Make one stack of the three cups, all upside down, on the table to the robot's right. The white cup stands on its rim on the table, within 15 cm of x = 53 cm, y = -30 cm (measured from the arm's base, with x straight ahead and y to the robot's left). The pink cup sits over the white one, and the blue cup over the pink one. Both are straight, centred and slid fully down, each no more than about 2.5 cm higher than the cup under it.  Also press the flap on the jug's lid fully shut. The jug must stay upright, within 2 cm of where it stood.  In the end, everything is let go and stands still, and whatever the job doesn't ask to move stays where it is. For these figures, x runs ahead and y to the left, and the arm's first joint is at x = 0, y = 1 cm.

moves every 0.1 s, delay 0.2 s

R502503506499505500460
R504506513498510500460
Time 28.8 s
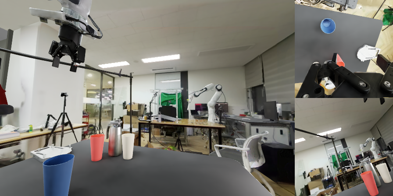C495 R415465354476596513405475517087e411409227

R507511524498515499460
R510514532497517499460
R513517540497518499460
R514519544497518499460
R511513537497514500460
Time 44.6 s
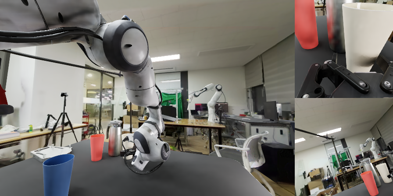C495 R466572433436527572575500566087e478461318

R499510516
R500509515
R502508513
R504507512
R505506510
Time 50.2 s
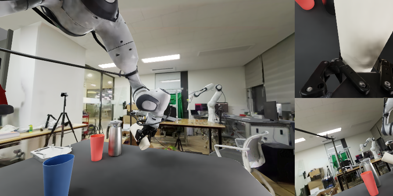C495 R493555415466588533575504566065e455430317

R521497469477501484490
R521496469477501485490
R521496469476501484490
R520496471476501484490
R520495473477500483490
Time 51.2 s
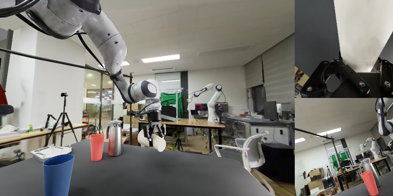C495 R514549386510597476579507561065e440428322

R522502486476499480490
R522501488476499480490
R522501489476498480490
R522500490475498479490
R521501491475498479490
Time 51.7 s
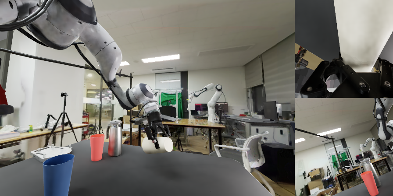C495 R521548376527584453580507559065e435433327

R520501492475498478490
R519501495476497479490
R515502501482497484490
R513502504484497485490
R511501505485497486490
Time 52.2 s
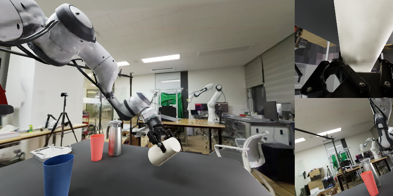C495 R527547366543560432582507557065e430443335

R510500505485497486490
R507501508487497488490
R506502508488497489490
R506503509488497489490
R506502508487496488490
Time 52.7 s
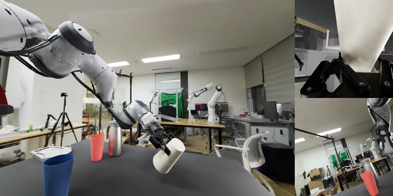C495 R531547362550541424583505556065e428453340

R505503507487496488490
R503504509489496490490
R501504512492497493490
R500503515495497495490
R499502515496497496490
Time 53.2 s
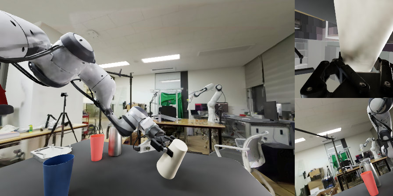C495 R533547359553529420583503556065e427460342

R499502515497497497490
R498503514497497497490
R498504513497497498490
R498504509498498498490
R499504505
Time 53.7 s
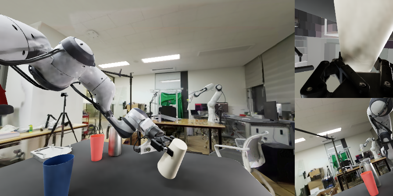C495 R533547362555525420582503558065e426463343

R500502502
hold
hold
R500499498
R500499498
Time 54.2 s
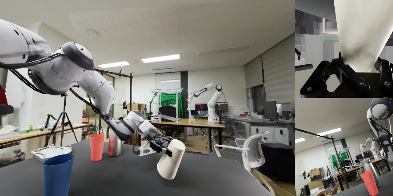C495 R533548364557522421581502559065e426466344

R500499498
hold
hold
hold
hold
hold
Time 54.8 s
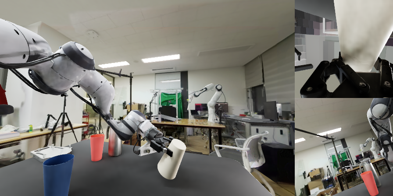C495 R533547363556523421581502558065e426466344

R498502498
R499502498
R499502498
R499502498
hold
hold
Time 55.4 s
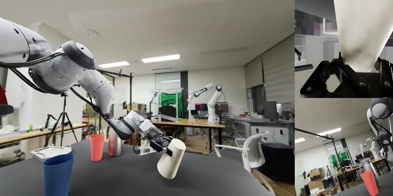C495 R533547363556523421581502558065e426465344

hold
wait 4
R503501496494499495490
R506501492487499489490
R507502490481500484490
R507504491477500481490
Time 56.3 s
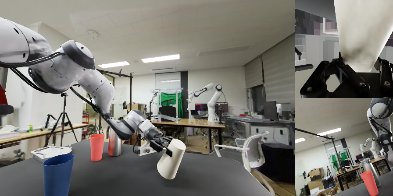C495 R533547362556521420581502558065e426466344

R505509499482499484490
R505511505488498489490
R505511508493499493490
R504508509496499495490
R504506509497500496490
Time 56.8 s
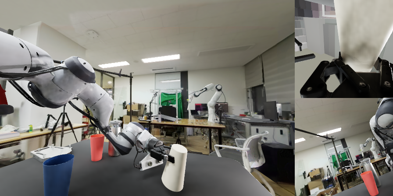C495 R534551357558498419581502558065e426479345

R503507507498500496490
R503508506498501497490
R502509504498501497490e511519498
R501510504498501497490e511518498
R500510504498501498490
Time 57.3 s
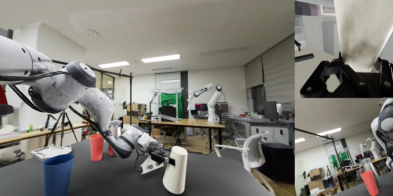C495 R535553359559497419581501559065e427483345

R501509504
R500507504498500498490
R500505503498500497490
R500504503498500497490
R500504503498500498490
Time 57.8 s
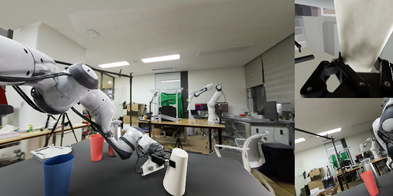C495 R535555359559497419581501559065e429484345

R500504503498500498490
R500504503498500498490
R500503503498500498490
R500503502
R501501502
